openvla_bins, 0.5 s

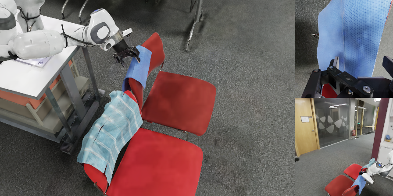R -81 -187 1331, 48 68 56, 86 -23 -46, 88. Camera 1705, 0 -60 -80

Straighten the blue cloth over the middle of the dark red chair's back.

133 135 133 129 128 128 255
